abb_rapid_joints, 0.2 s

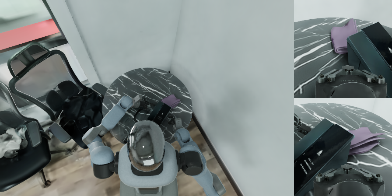R joints -84 61 19 120 30 -36 15, 422 -200 38, 76 14 -64, 18 -98 0, 0. L joints 24 -64 20 -78 -15 27 45, 525 -73 40, 19 -74 -64, -97 -25 0, 0. Camera -113 -6 1377, 47 0 -88, -3 -100 -1
T_ROB_R: MoveAbsJ [-84.1,61.4,19.4,120.2,29.6,-36.2,15.1], vmax, fine, tool0;
T_ROB_R: g_MoveTo 0.0;
T_ROB_L: MoveAbsJ [24.1,-64.5,20.0,-78.5,-14.9,27.4,44.7], vmax, fine, tool0;
T_ROB_L: g_MoveTo 0.0;

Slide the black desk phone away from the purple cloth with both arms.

T_ROB_R: MoveAbsJ [-81.8,60.4,16.6,119.4,31.2,-36.2,17.6], vmax, fine, tool0;
T_ROB_L: MoveAbsJ [25.3,-64.9,20.3,-79.8,-14.7,28.6,43.3], vmax, fine, tool0;
